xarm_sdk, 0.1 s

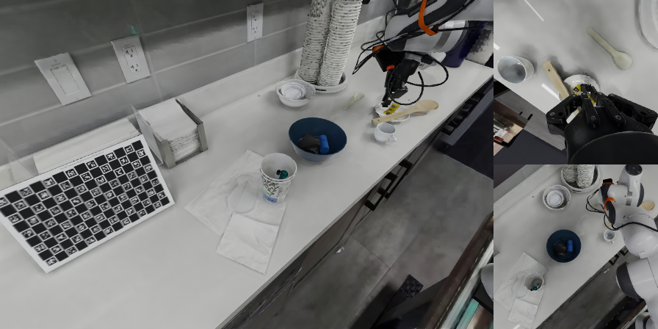R 556 -304 54, 1 -1 -100, 73 -68 2, 17. Camera 268 600 567, 52 -42 -74, -63 -78 0
arm.set_servo_cartesian([556.0, -304.1, 53.6, 179.1, -0.3, 47.2])
arm.set_gripper_position(166)

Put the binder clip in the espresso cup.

arm.set_servo_cartesian([549.8, -305.0, 69.6, 179.8, 0.0, 46.7])
arm.set_gripper_position(0)
